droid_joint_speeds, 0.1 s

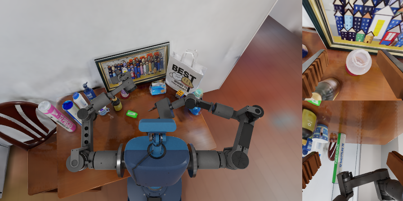R joints 27 65 -95 -47 -47 -49, 304 24 231, -15 81 -56, -97 -23 -8, 68. L joints -36 86 -57 -65 93 -76, 595 266 273, 58 29 -76, 45 -90 0, 50. Camera -141 26 1219, 50 0 -87, 0 -100 0

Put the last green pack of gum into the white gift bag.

[0.00, 0.00, 0.00, 0.00, 0.00, 0.00, 0.00, -0.15, -0.03, 0.14, -0.09, 0.01, 0.19, 0.26]
